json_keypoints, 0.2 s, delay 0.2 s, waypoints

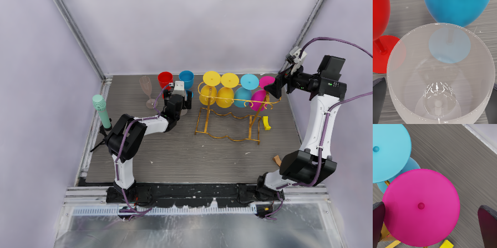R 371 -326 364, 71 59 -37, 67 -73 11, 87. L 476 68 128, 96 -11 -28, -11 -99 -1, 86. Camera -162 11 973, 49 2 -87, -1 -100 -3
{"right": {"points": [285.6, -397.7, 408.7, 335.3, -287.3, 357.9, 406.9, -365.4, 370.1]}, "left": {"points": [361.2, 80.7, 160.7, 469.8, 15.1, 126.9, 481.9, 120.5, 128.1]}}

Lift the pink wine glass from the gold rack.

{"right": {"points": [289.7, -385.8, 397.7, 340.8, -276.3, 346.0, 411.4, -355.8, 358.2]}, "left": {"points": [359.4, 81.5, 158.4, 467.3, 15.5, 123.0, 479.9, 121.3, 124.4]}}
